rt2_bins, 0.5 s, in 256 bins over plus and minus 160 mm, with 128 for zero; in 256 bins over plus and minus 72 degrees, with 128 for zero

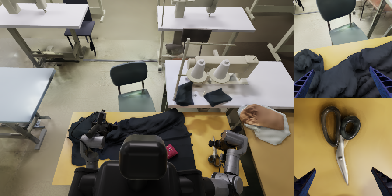R 304 -553 90, 3 -2 -100, 26 97 -1, 103. L 436 233 244, 79 -9 -61, -12 -99 0, 103. Camera -83 -34 1297, 56 0 -83, 1 -100 1

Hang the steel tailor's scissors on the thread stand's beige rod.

0 123 127 126 129 130 120 0 128 128 128 128 128 128 0
